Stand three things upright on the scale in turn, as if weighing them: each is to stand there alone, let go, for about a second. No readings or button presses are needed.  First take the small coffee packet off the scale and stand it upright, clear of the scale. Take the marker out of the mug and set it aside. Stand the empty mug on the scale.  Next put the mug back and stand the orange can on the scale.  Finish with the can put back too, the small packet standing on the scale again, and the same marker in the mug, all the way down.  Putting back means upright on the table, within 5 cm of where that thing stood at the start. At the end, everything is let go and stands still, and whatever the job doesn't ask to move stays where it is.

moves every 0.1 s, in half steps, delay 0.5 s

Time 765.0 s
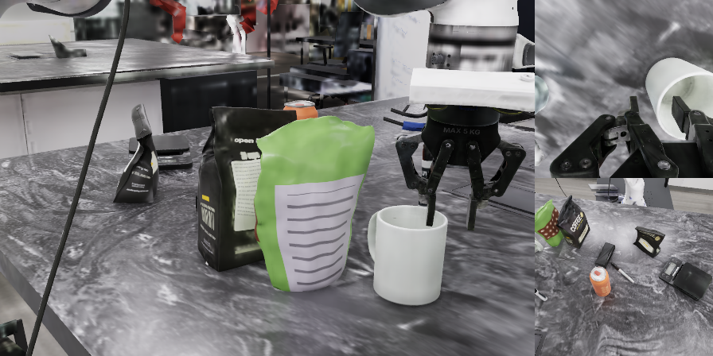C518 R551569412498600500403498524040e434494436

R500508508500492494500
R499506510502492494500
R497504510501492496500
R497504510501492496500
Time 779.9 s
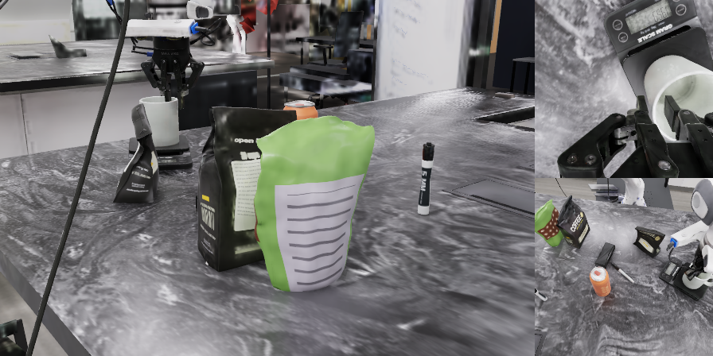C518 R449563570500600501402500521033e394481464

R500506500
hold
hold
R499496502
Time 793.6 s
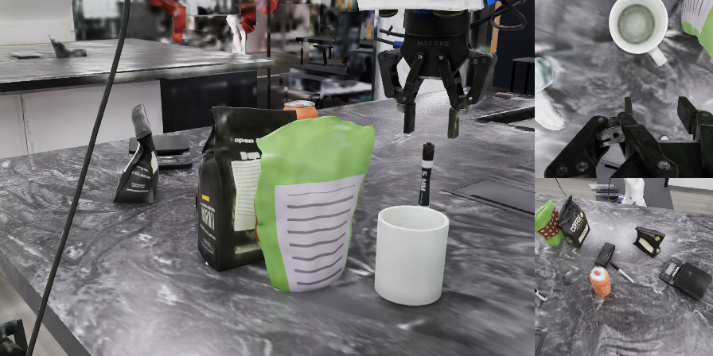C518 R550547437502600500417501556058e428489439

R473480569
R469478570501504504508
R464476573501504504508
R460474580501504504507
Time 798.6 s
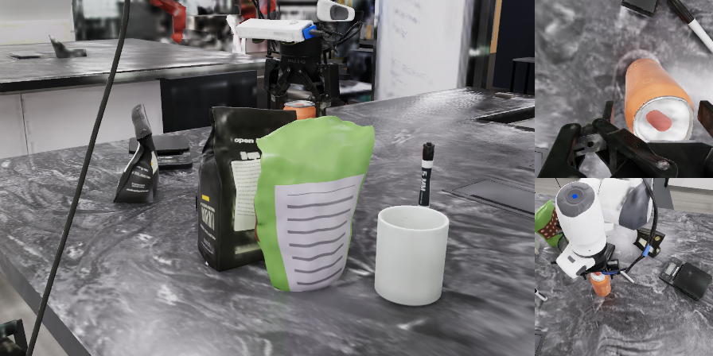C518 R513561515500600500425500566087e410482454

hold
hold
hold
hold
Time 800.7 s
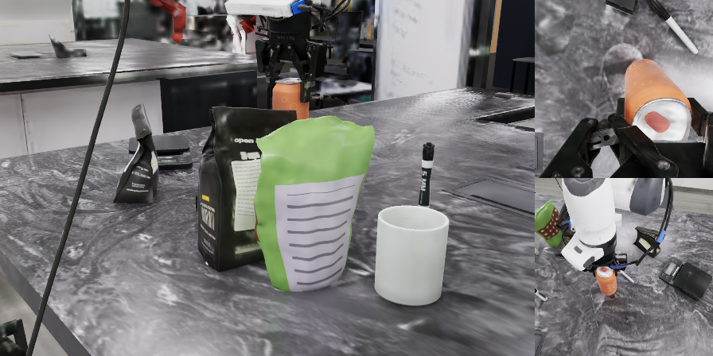C518 R504548524501600502424499565065e406480453

R431474528
R426474530
R426476530
R418476536
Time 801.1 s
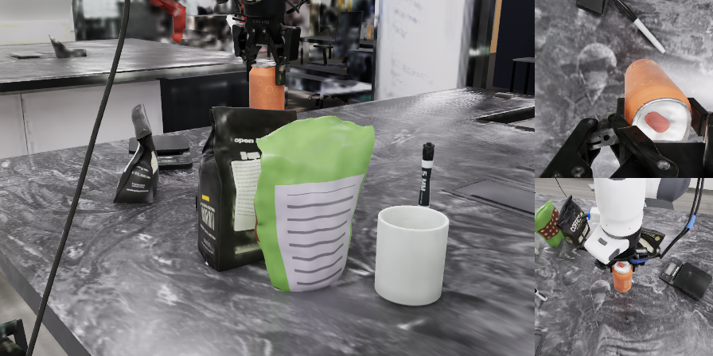C518 R496545530500600502424499565065e403478453

R432480526
R429482527
R428482531
R420482537
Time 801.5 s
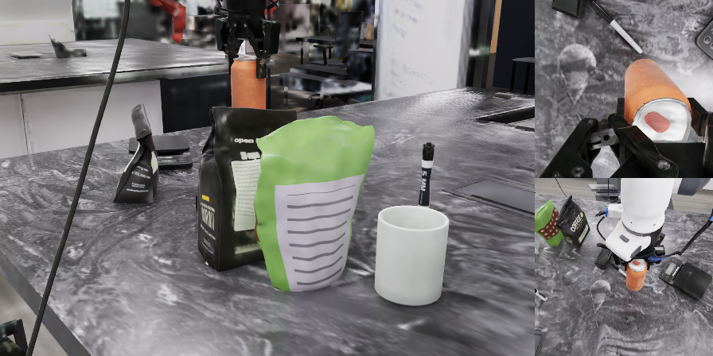C518 R487543538500600502424499566065e400478453

R434484526
R431484528
R431486529
R425486536
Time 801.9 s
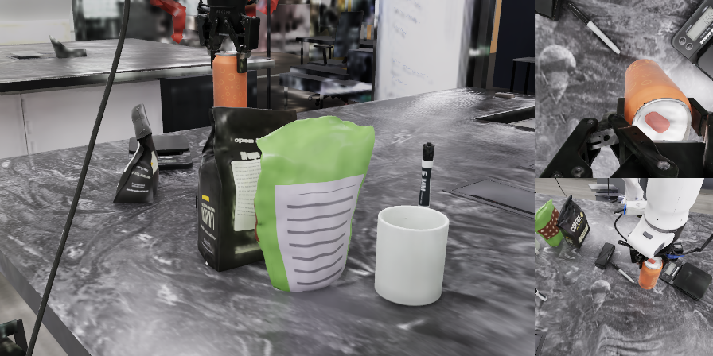C518 R478542545500600502424498566065e398477454

R417488542
R415488546
R428488537
R432492538
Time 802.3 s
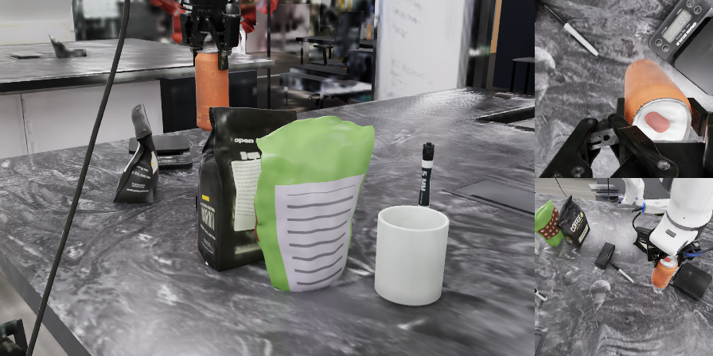C518 R467542553500600502424498566065e396477455

R434498541494502498490
R449498531494502498490
R450506535494502498490
R451510538
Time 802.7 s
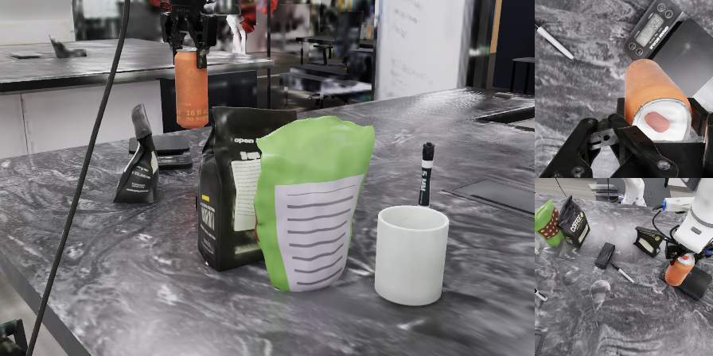C518 R457542560499600502424498565065e394477457

R464508529
R466516530
R472520529
R477518527
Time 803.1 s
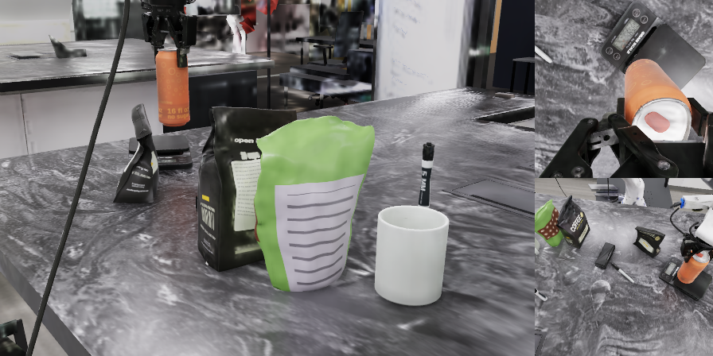C518 R447542566499600502424498565065e392478458

R485524521
R492524514
R497524510
R499524504
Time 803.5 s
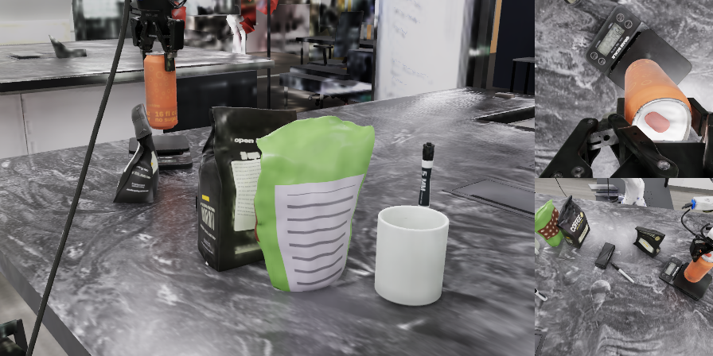C518 R440546570499600500424499565065e392479461

R498518501
R498516501
R498516501
R498518501
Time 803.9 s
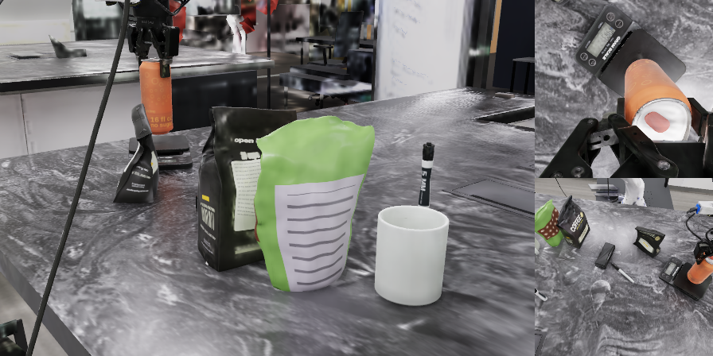C518 R439549572499600500424499565065e391479462

R498516499
R498510499
R498504499
hold
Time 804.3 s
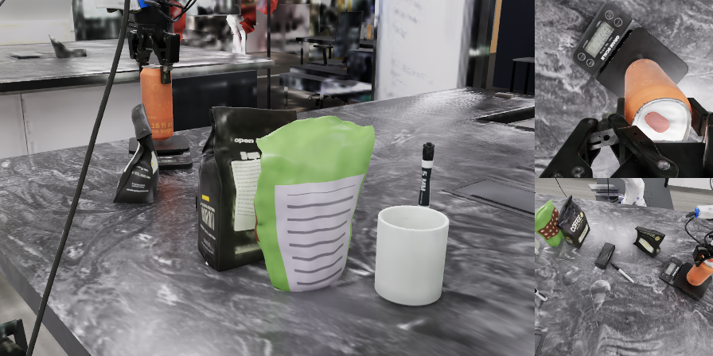C518 R439552572499600500424499565065e392480462

hold
hold
hold
hold
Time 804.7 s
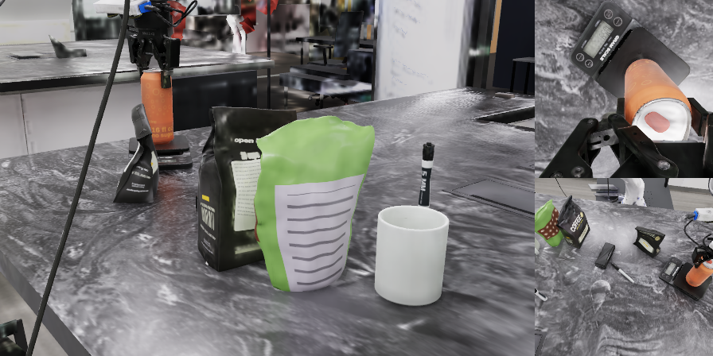C518 R439554572499600500424499565065e392480463

hold
hold
hold
hold
R501500496500500500522
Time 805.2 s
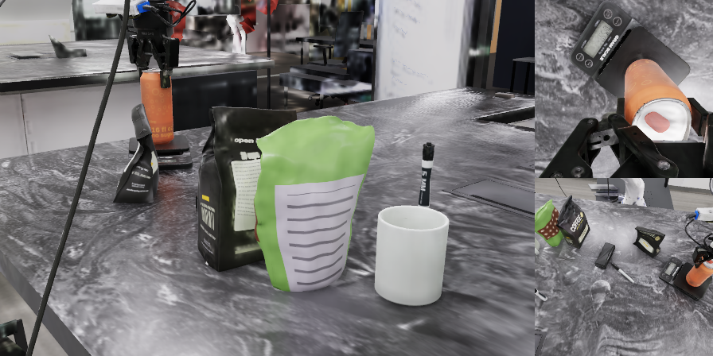C518 R439554573500600500425500566065e391480463

R501500496500500500522
R499500498500500500522
R499500498500500500517
R496500499500500500508
hold
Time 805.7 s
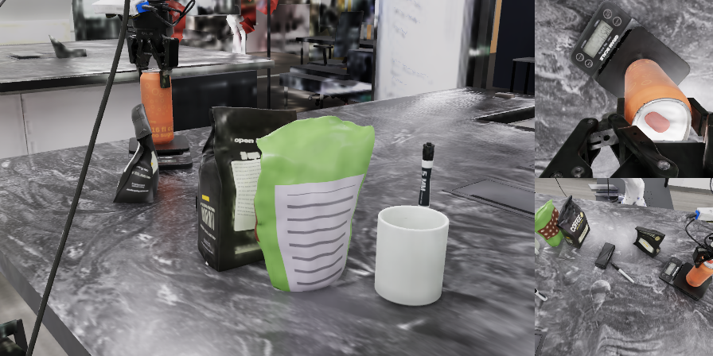C518 R439554573500600500425500566065e391480463

hold
hold
hold
hold
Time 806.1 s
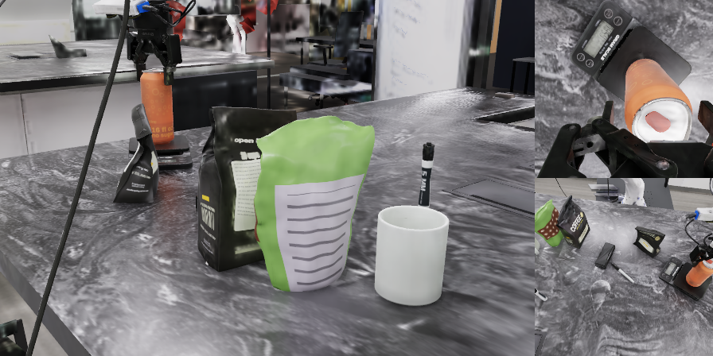C518 R439554573500600500425500566088e391480463

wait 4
R500500500500500500460
R500498500500500500460
R500500500500500500460
R500500500500500500460
R500500500500500500460
R500500500500500500460
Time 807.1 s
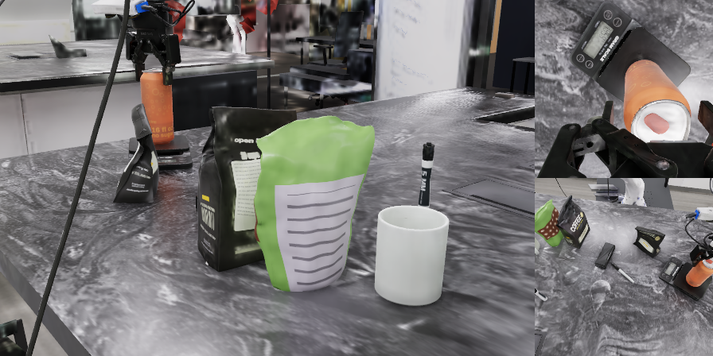C518 R439554572500600500425500566081e391479462

R502474499500500500460
R502448499500500500460
R534426477
R564408454
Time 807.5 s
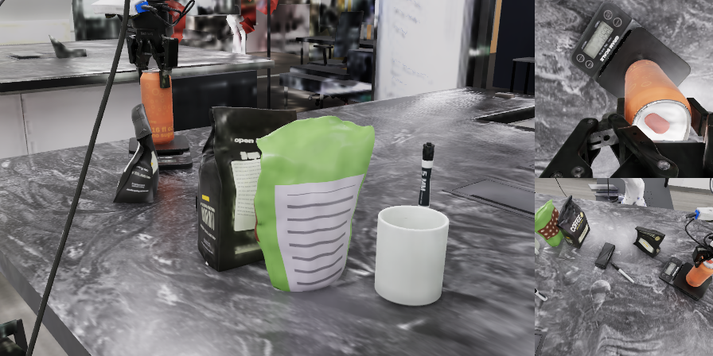C518 R439554572500600500425500566065e391479462

R583422439
R591442433
R586462434497496503490
R560478453496494505490
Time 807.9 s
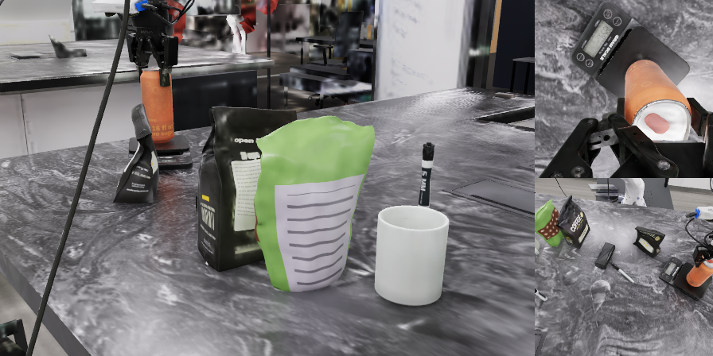C518 R439551572501600501425500566065e391479461

R553486455496494505490
R554488451496492505490
R563488444498492506490
R550488452498494506490
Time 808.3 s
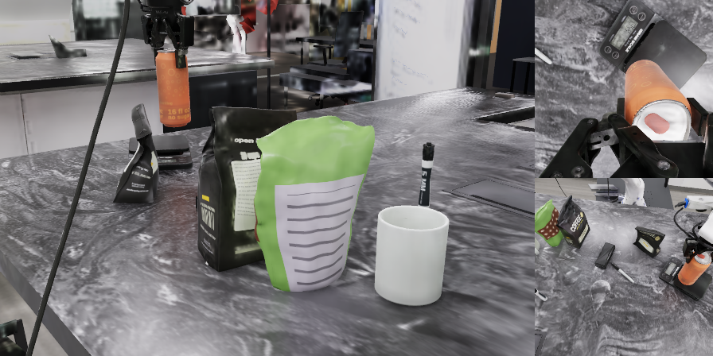C518 R452542563502600502427501568065e392478458

R551490448498494506490
R549492446498494506490
R556494437498494506490
R543494448500494506490
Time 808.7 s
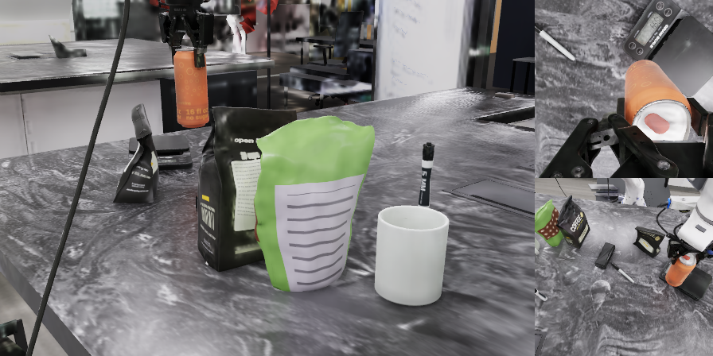C518 R462541557502600501427501568065e394477456

R545496447500494506490
R546498445500492506490
R553500441502492507490
R541498454503494505490
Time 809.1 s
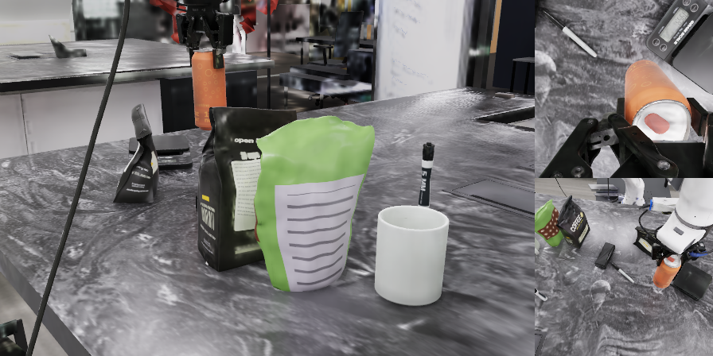C518 R471541550503600500427502568065e396477455

R545500453503494505490
R549502454505494506490
R557504450505494506490
R568508447505494504490
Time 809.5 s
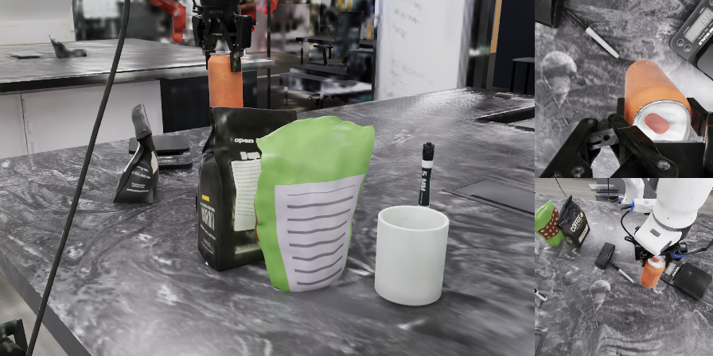C518 R480542542502600499427503568065e398477454

R572510448505494504490
R564512461507494504490
R565516465507494504490
R568522466507494504490
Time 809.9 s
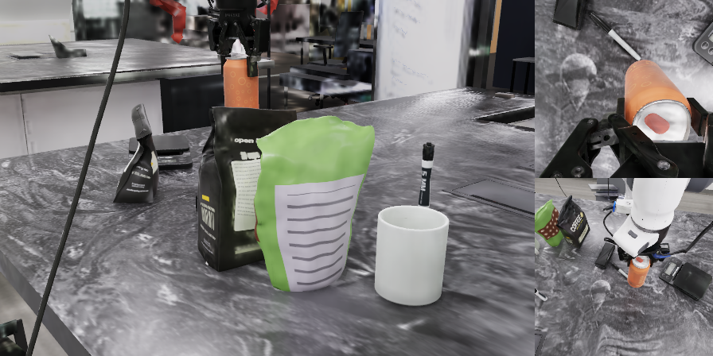C518 R488543533502600497427503568065e400477452

R554518479505494504490
R556522479505494504490
R558524480505494504490
R547518491505494504490
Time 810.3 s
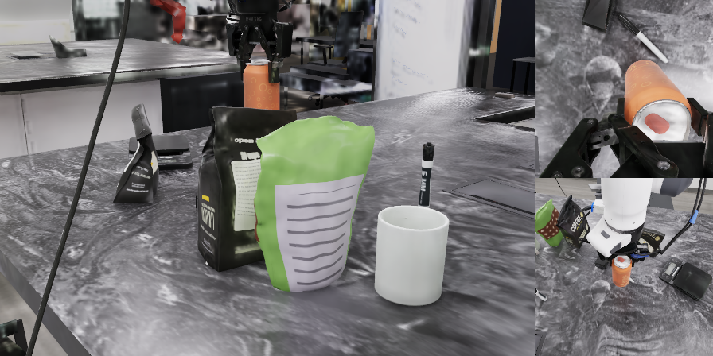C518 R498545522502600498427503568065e402477451

R546524493505494504490
R543528496508494502490
R539526501508494502490
R532530505506494502490
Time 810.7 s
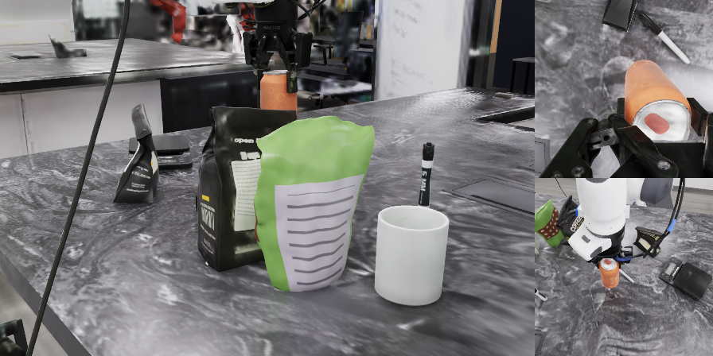C518 R505549517501600497427503568065e404478451

R523530507505494504490
R516528511505494504490
R513524512508494502490
R511518512508494502490
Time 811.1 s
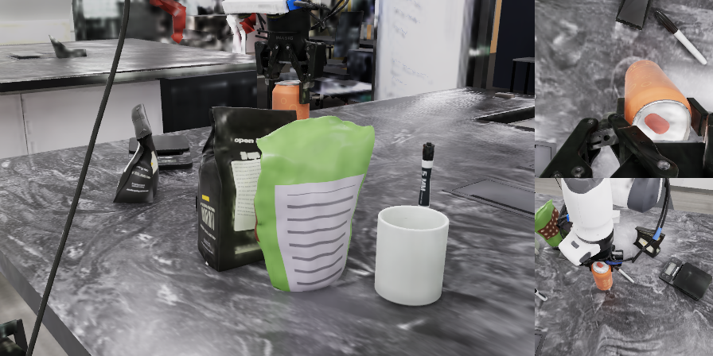C518 R510553513501600498427503568065e407480452

R510516509508494502490
R510516509506496502490
R510518509506496502490
R509514511505496504490
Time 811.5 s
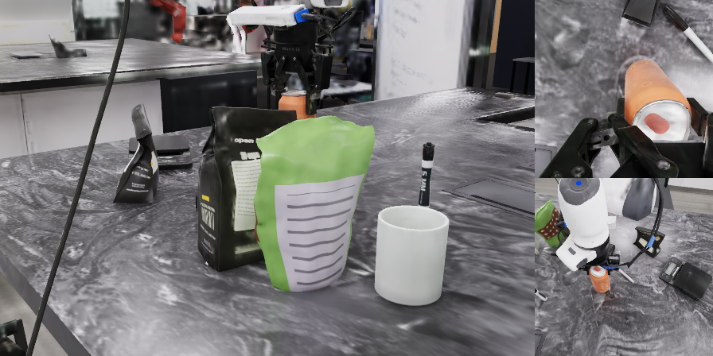C518 R511557513501600497427503568065e408480452

R507510511505496504490
R509504511506496502490
R509502511508496502490
R509500511508496502490
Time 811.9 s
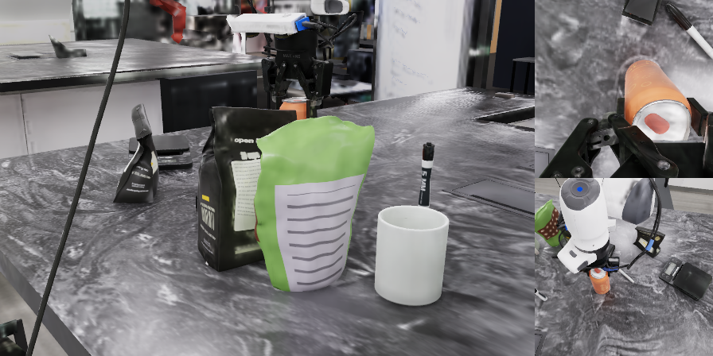C518 R512560513501600497426503568065e408480453

R507500511508496502490
R508500509506496502490
R508500507
R507500506
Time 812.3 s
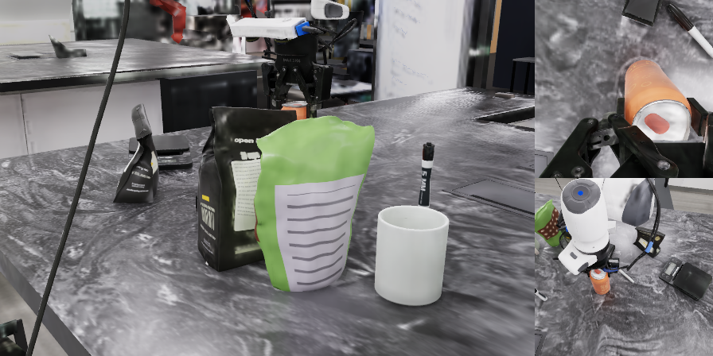C518 R512561513501600497427503568065e408481453

R505500506
R503500505
R503500505
R501500504
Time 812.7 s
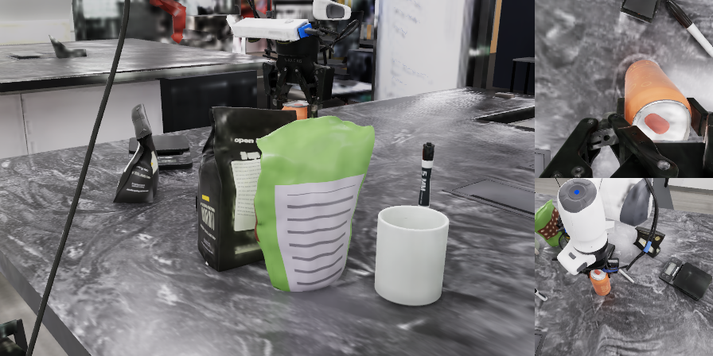C518 R512561513500600500425500567065e409481453

hold
hold
hold
hold
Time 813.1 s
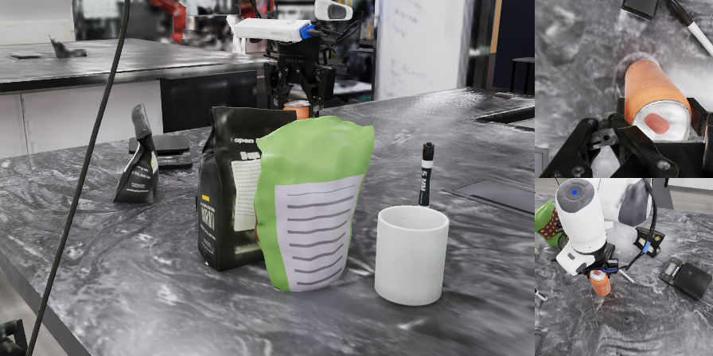C518 R512561514500600501425500566065e409481453

hold
R499500498498500501523
R499498498498500501523
R499498498498500501523
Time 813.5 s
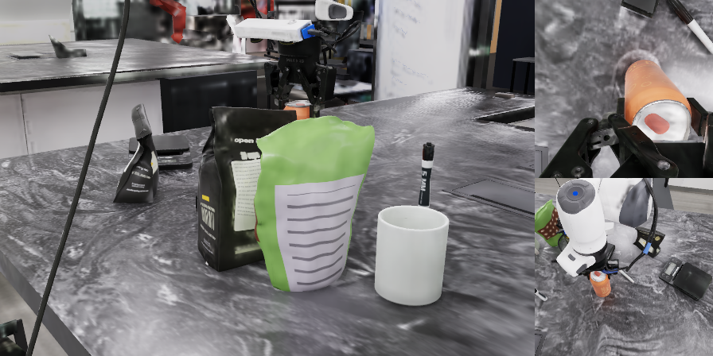C518 R513561514501600501425500566065e409481453

R497500497498500501517
R495476494498500501508
R495452494
R476416497499492502500
R453388496500484500500
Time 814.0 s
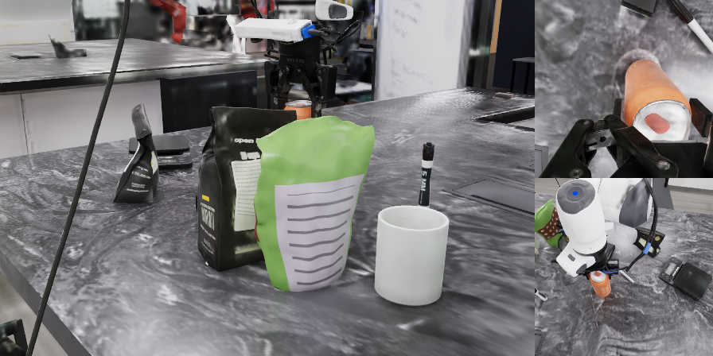C518 R513561515501600501425500566084e409481453

R426402495500472500493
R407424489498464499493
R401452483497462497494
R394476479497458497495
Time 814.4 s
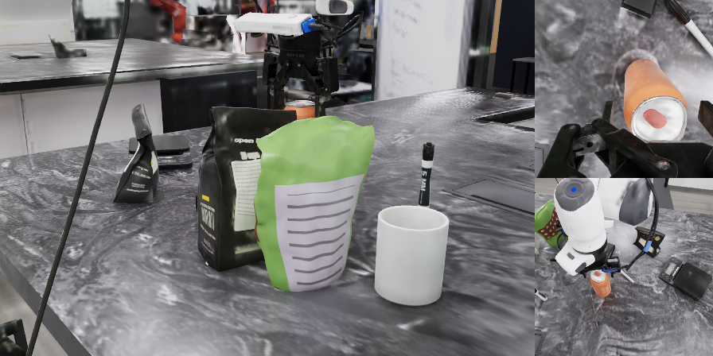C518 R513556515500600500425500566088e409481452

R387490475496456499494
R397496474496460499495
R396498471497458497495
R395498469497454495495
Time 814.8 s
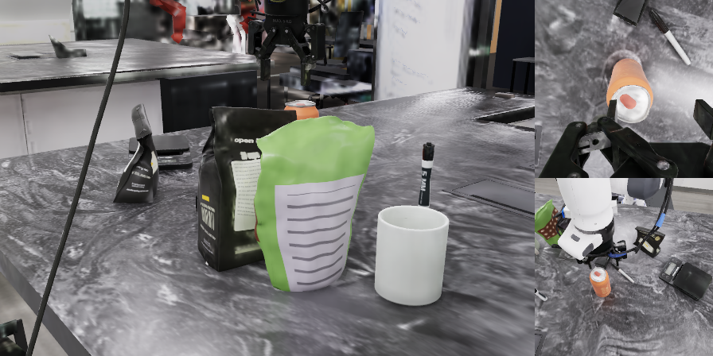C518 R504542517499600502416498555081e404478449

R409500471499460496495
R404502471499458496493
R400506470499456496495
R414508472500460494495
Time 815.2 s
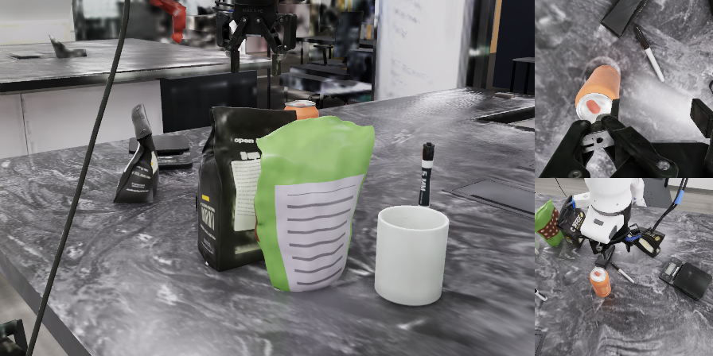C518 R489540516498600501406498535073e395473442

R408514473502458494500
R406518472502456494495
R414520472502460492500
R412528474502460492500
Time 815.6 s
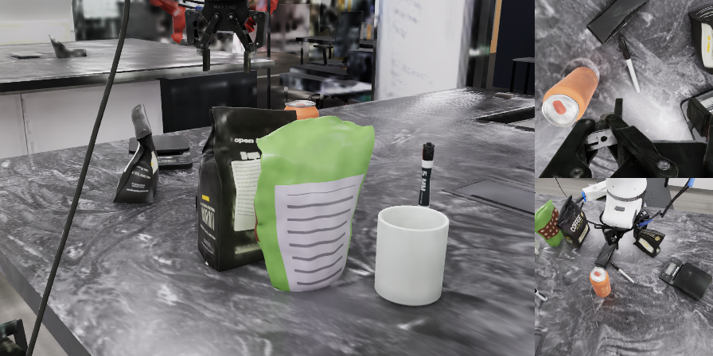C518 R476539514497600500401497516064e388471435

R409534475504458493500
R418536475504462493500
R419546476504466493500
R419556476505468491500
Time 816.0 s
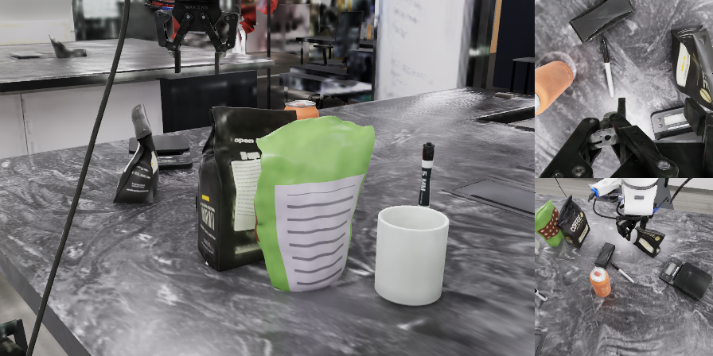C518 R465539513496600499400496499060e382470429

R439548480505476491500
R453560482504484493500
R467566484504490493500
R479560485504492493500
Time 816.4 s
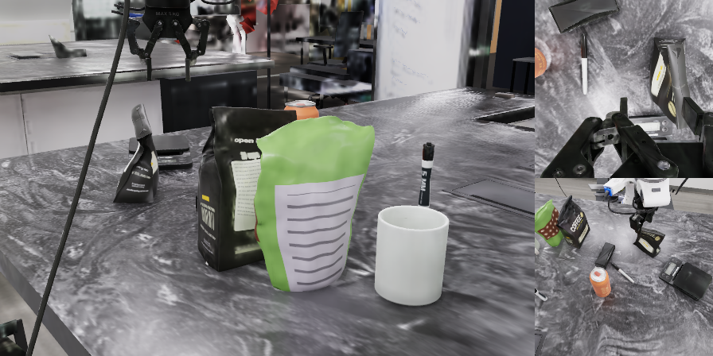C518 R453542511496600498402496482060e377470422

R487560488504494493500
R490554491504494493500
R494550492504494493500
R494542492504494493500
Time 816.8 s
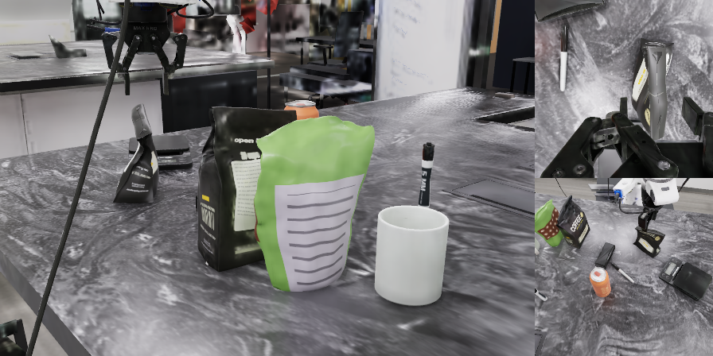C518 R445550509497600499403497474060e373470417

R496536493504494493500
R495532494504496495500
R497532495502496494500
R497532495502496494500
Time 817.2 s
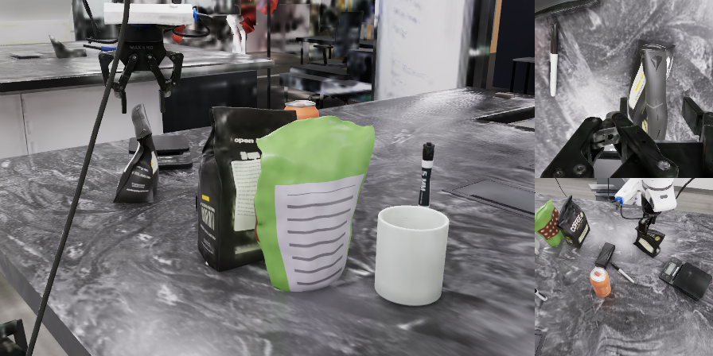C518 R445556509497600499404497474060e373470416

R499532496502496494500
R499532498504496495500
R499528498504496495500
R501522498502496494500
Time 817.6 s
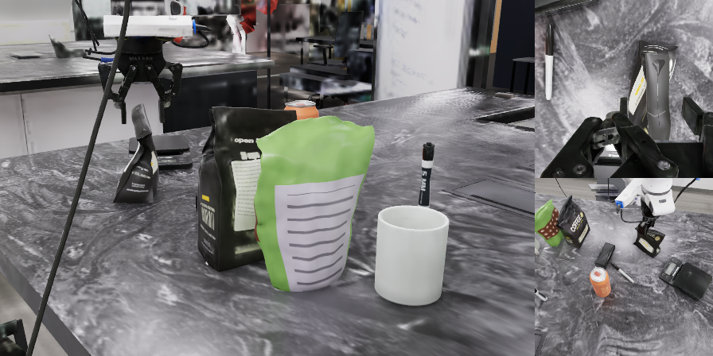C518 R444560509497600499404497474060e373470416

R501518498502496494500
R501514498502496494500
R501514498502496494500
R501514498502496494500
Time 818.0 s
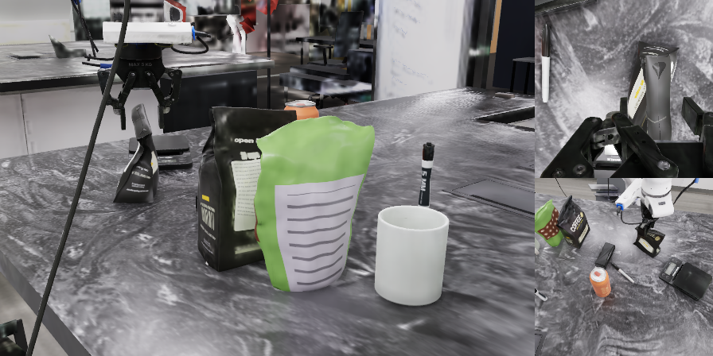C518 R444562508497600499404497474060e373470416

R499514498503496497500
R497508497
R497502497
R499496496
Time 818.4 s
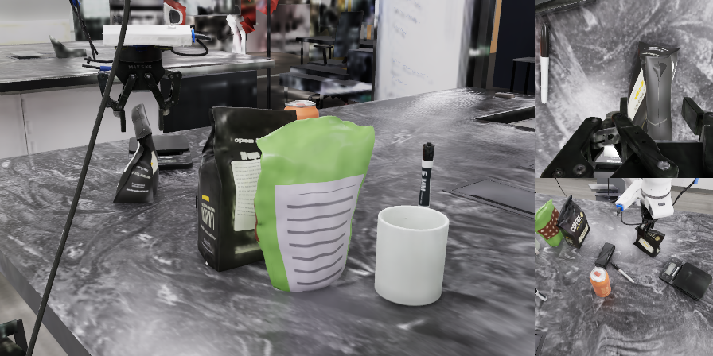C518 R444563508498600499404498473060e373470416

R499494498
R499494498
hold
hold
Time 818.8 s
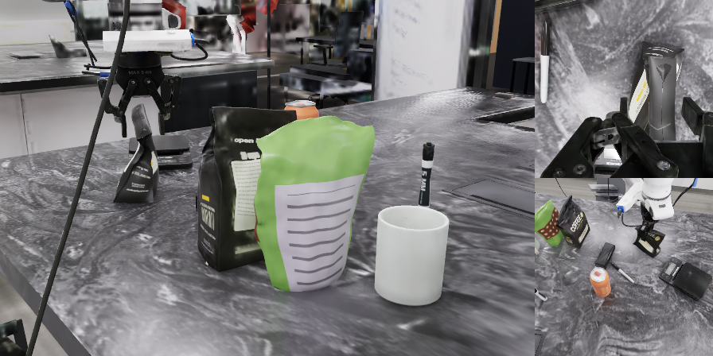C518 R444565509499600499404499472060e373471416

hold
hold
hold
R500502500498500499460
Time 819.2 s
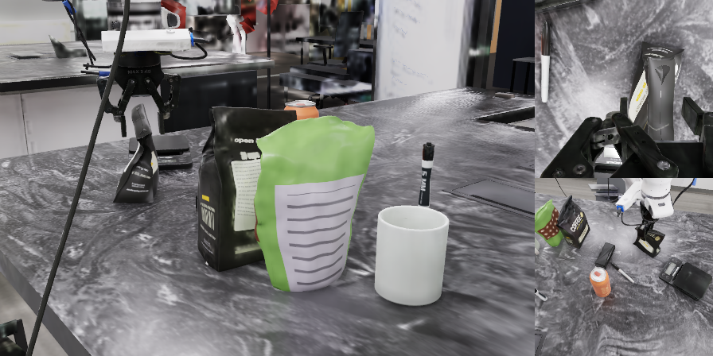C518 R444564508500600501404500472060e373471415

R500500500498500499460
R500500500498500499460
R500500500500500500460
R499500502500500500461
R499500502500500500469
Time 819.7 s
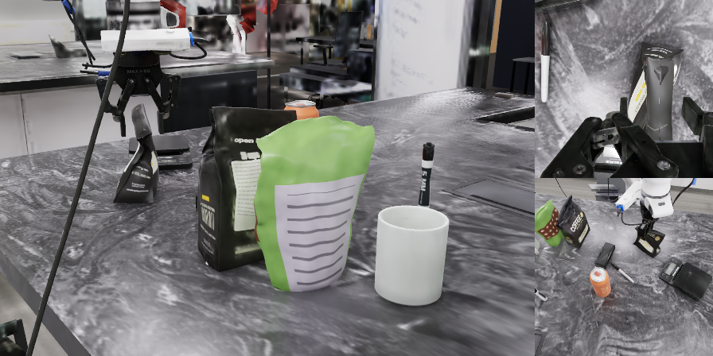C518 R444565508500600501404500471058e373471414

R499500502500500500478
R500502500500500500483
R501474502500500500483
R500446506500500500483
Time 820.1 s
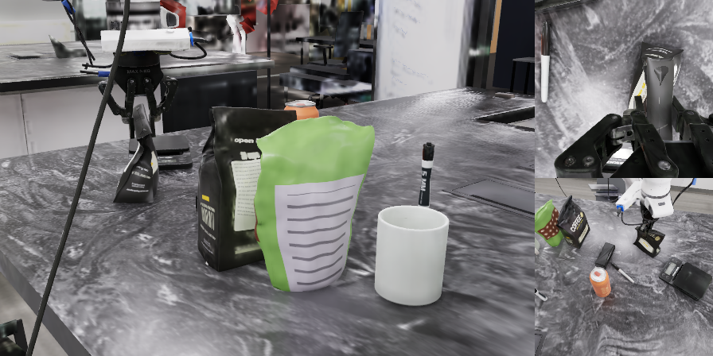C518 R444565508500600501404500471022e373471414

R498418543
R494394577
R491404600
R490426610
R494452613496504507490
